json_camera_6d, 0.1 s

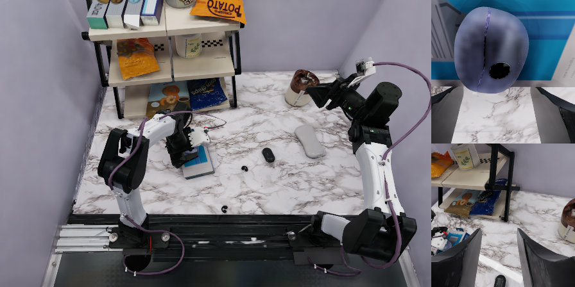R 308 -174 809, -53 -73 44, 82 -30 49, 45. L -151 50 1051, 16 47 87, 29 82 -50, 82. Camera 959, 1 -50 -86
{"right": {"position": [0.308, -0.174, 0.809], "rotation": [0.228, -0.618, -0.753, 0.816, -0.300, 0.493], "gripper": 0.045}, "left": {"position": [-0.151, 0.050, 1.051], "rotation": [0.946, -0.325, 0.007, 0.286, 0.820, -0.496], "gripper": 0.082}}

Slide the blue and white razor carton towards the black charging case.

{"right": {"position": [0.308, -0.174, 0.809], "rotation": [0.228, -0.617, -0.753, 0.816, -0.301, 0.493], "gripper": 0.045}, "left": {"position": [-0.146, 0.049, 1.053], "rotation": [0.943, -0.333, -0.014, 0.282, 0.821, -0.497], "gripper": 0.083}}
